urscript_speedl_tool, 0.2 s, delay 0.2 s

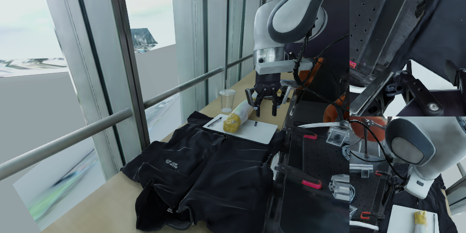R 305 275 553, 2 98 -18, -99 4 10, 52. Camera 443, -3 42 90, 100 8 0

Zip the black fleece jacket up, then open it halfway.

speedl(in_tool([-0.028, 0.112, 0.028, -0.10, -0.15, 0.51]), a=5)
rq_move(125)
